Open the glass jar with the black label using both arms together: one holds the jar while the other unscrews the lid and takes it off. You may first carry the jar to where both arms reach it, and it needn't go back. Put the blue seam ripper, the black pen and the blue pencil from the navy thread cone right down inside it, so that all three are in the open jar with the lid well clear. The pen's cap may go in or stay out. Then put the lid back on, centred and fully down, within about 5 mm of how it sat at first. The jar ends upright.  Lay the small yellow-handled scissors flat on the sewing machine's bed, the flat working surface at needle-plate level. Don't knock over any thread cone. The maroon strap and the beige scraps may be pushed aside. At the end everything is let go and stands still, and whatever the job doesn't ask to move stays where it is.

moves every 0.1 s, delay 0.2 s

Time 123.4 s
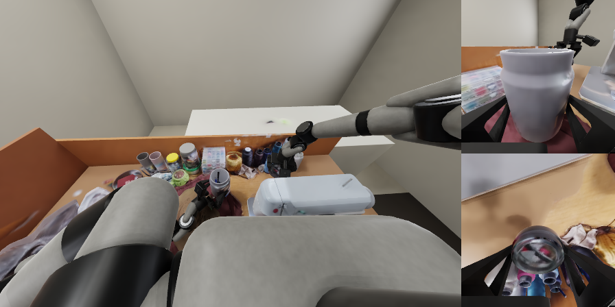C545 R557628348499600501402499521083e587519294 L487628329571499570570501429086e415574247

R462473494499488500490
R461482494500490500490
R466485495500491500490
R477490496500495500490
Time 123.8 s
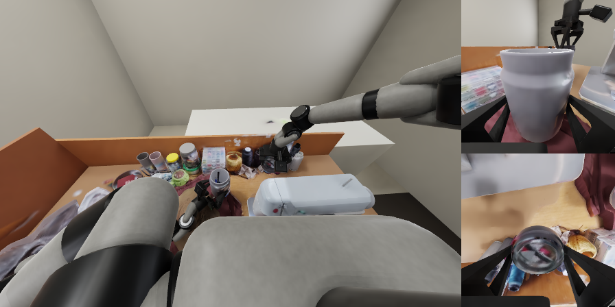C545 R543614346499600500400499507083e584511293 L487628329571499570570501429086e415574247

R476489496500495500490
R472488493500493500490
R464485493500492501490
R475489495500494500490
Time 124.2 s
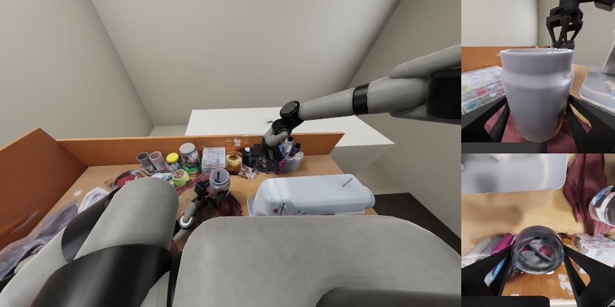C545 R535611344499600499400499499083e581509295 L487628329571499570570501429086e415574247

R477491493
R473490490
R465487489
R476490494
